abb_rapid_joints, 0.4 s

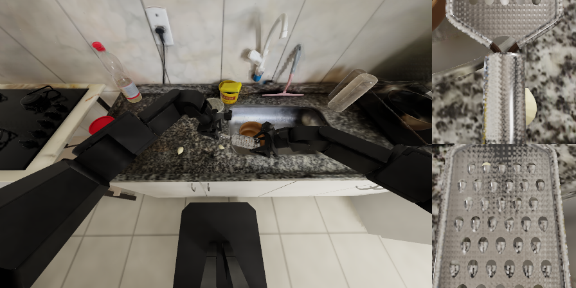R joints -31 51 58 -97 -45 34 24, 475 -140 69, 21 74 -64, 96 -27 0, 61. L joints 46 -19 -53 76 55 -64 -70, 518 12 93, -13 -49 -86, -97 26 0, 44. Torso joints 20. Base. Camera 219 24 520, 50 0 -87, -1 -100 0
T_ROB_R: MoveAbsJ [-31.1,51.0,58.1,-97.0,-45.3,33.5,23.9], vmax, fine, tool0;
T_ROB_R: g_MoveTo 60.9;
T_ROB_L: MoveAbsJ [45.9,-19.3,-53.0,76.1,54.8,-63.7,-70.2], vmax, fine, tool0;
T_ROB_L: g_MoveTo 44.1;
Set_torso [20.0];
Set_base [0.0,0.0,0.0];

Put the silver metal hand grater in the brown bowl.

T_ROB_R: MoveAbsJ [-31.1,51.0,58.1,-97.0,-45.3,34.0,23.2], vmax, fine, tool0;
T_ROB_R: g_MoveTo 20.2;
T_ROB_L: MoveAbsJ [49.9,-23.0,-55.7,78.9,61.6,-61.7,-71.4], vmax, fine, tool0;
T_ROB_L: g_MoveTo 45.3;
